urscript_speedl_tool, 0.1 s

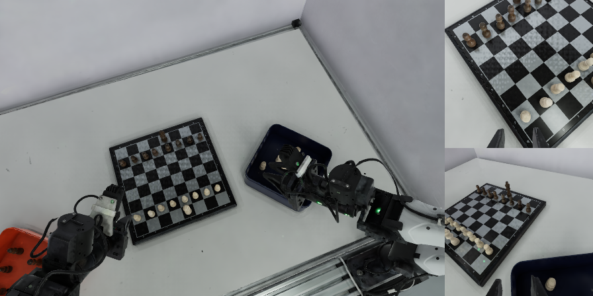R 114 631 204, -79 39 48, 55 10 83, 26. L -234 673 104, 18 76 62, 96 1 -29, 24. Camera 771, 0 92 39, 100 0 0

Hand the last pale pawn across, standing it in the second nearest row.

speedl(in_tool([0.000, 0.000, 0.000, 0.00, 0.00, 0.00]), a=5) # right
rq_move(185) # right
speedl(in_tool([-0.034, -0.098, -0.094, 0.00, 0.04, 0.00]), a=5) # left
rq_move(187) # left
